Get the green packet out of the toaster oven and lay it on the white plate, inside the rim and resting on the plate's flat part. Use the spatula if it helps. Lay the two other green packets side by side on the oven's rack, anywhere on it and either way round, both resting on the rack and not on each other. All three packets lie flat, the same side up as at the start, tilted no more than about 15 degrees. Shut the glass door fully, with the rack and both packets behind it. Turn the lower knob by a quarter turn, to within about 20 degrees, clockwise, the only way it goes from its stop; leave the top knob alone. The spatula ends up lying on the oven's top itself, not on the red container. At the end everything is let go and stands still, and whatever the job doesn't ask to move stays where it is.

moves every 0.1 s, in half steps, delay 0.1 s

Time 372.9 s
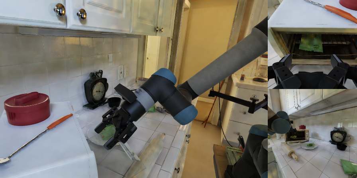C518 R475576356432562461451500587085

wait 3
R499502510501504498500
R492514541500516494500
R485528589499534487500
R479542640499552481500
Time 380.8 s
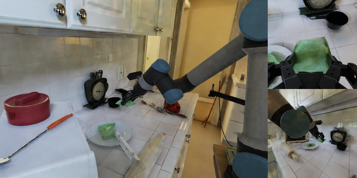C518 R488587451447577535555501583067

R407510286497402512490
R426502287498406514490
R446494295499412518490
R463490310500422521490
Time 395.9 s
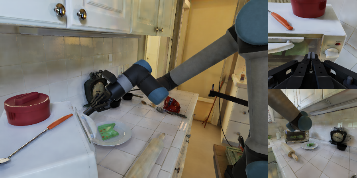C518 R455572392428557460451499587001

R504502499
R504502499
R504502499
R504502499
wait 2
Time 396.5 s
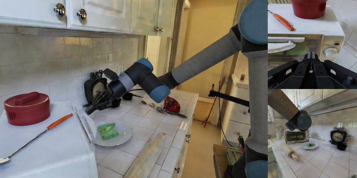C518 R456572392428557460451500587001

hold
R494518513
R479558544
R467610580497500503499
R465646602
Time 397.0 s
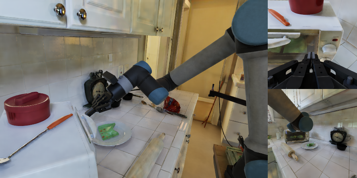C518 R455578396429557460451500587001

R472648598498500506499
R484608570
R492554535
R497512512
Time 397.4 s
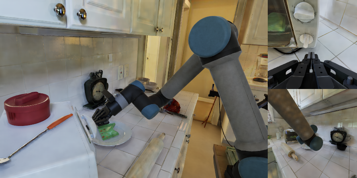C518 R451601411428555459451501587001

R495500503
R495500503
R495500503
R497498503
hold
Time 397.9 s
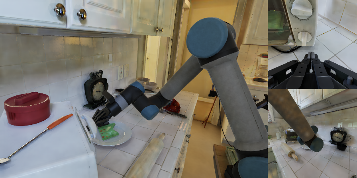C518 R451601412427555459451500587001

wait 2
R489506495
R480514490499500502499
R479516488
R479516488
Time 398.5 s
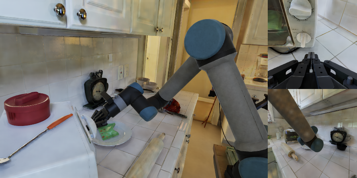C518 R448603411427555459451500587001

R477514487
R473518486
R484514491
R484510489
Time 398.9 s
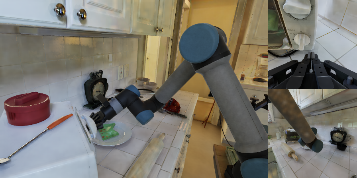C518 R444605409427554459451500587001

R484508489
R482508484
R487506486
R496502486
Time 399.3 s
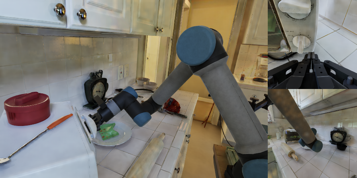C518 R441606407427554459451500587001

R502500486
R506500485
R509498484
R509498484
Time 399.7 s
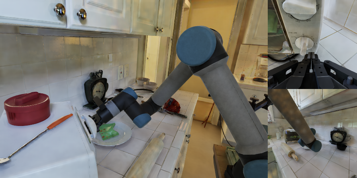C518 R441607405427554459451500587001

R509496484
R509496484
R509496484
R508496488
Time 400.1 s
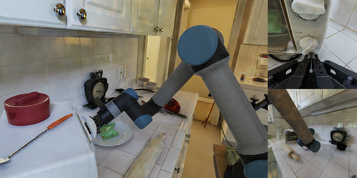C518 R443607402427554459451500587001

R507496490
R507496490
R506496487
R505496489
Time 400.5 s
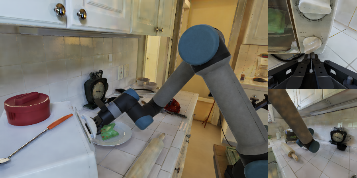C518 R444607401427554459451500587001

R505494489
R507494491
R507494491
R504496493
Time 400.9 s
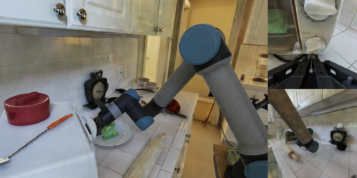C518 R444607399427554459451500587001

R504496493
R504494493
R504494493
R504494493
